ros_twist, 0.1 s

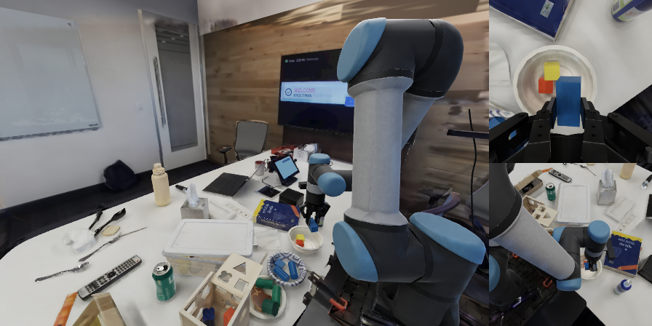R 340 -212 146, -3 -3 -100, -69 -72 4, 28. Camera 100 526 684, 61 -71 -36, -75 -66 1

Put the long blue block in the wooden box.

twist: {linear: {x: 0.031, y: 0.033, z: 0.007}, angular: {x: 0.03, y: 0.03, z: 0.24}}
gripper: {position: 0.000}
